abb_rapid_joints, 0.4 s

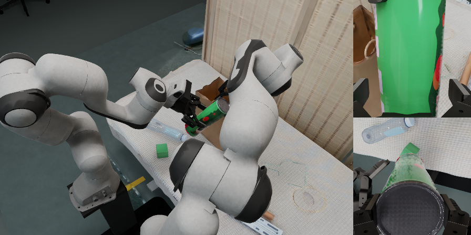R joints -20 16 44 -95 21 92 -27, 482 54 382, -42 39 -82, -3 -91 -42, 59. L joints -10 -32 -7 -161 -92 155 61, 436 99 311, 58 -56 -59, -70 -72 0, 85. Camera -82 -411 1170, 38 51 -77, 80 -60 0
T_ROB_R: MoveAbsJ [-19.6,15.5,44.3,-94.5,21.2,91.8,-27.1], vmax, fine, tool0;
T_ROB_R: g_MoveTo 59.0;
T_ROB_L: MoveAbsJ [-9.8,-31.9,-6.9,-161.1,-91.7,155.2,61.5], vmax, fine, tool0;
T_ROB_L: g_MoveTo 84.9;

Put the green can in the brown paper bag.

T_ROB_R: MoveAbsJ [-19.4,16.7,43.9,-89.9,20.2,88.7,-26.0], vmax, fine, tool0;
T_ROB_R: g_MoveTo 19.2;
T_ROB_L: MoveAbsJ [-2.7,-48.0,-3.3,-167.1,-66.6,145.8,42.8], vmax, fine, tool0;
T_ROB_L: g_MoveTo 85.0;
